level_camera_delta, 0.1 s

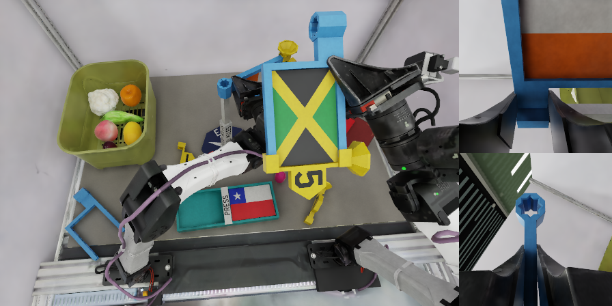R 156 263 280, -51 -48 72, -9 86 51, 14. L 18 492 451, -28 -1 96, 0 100 1, 38. Camera 816, -1 89 45, 100 1 0

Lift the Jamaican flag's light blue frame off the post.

R500500500500500500486 L499507500500500500462
